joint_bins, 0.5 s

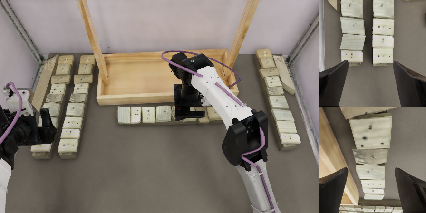R joints 28 141 138 -85 4 117, 432 -54 90, 3 -5 -100, -100 -1 -3, 80. L joints 22 64 53 -33 17 14, 299 383 187, 73 -1 -68, 1 -100 3, 79. Camera -20 6 875, 51 1 -86, 1 -100 -1

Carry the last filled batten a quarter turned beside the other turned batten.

128 128 128 128 128 128 231 128 128 129 127 128 128 232
